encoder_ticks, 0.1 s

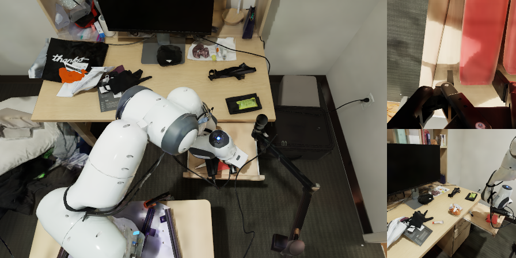R joints -38 53 -5 -117 63 187 -21, 311 -473 -50, 4 -28 -96, 99 14 0, 53. Camera -67 -272 1080, 45 -2 -89, -4 -100 0
1612,2654,1986,721,2763,4175,1805,53

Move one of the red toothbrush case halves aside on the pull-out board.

1610,2653,1988,717,2762,4176,1804,54
